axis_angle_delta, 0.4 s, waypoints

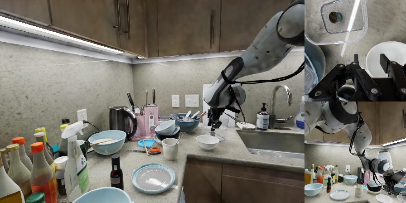R 666 -342 271, 34 -17 -92, -75 54 -38, 47. Camera 172 470 585, 79 -59 -16, -60 -80 -4

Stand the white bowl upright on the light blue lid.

position: -6.5 9.3 -1.0; rotation: -0.65 -0.23 -0.72 7.6; gripper: 4.6
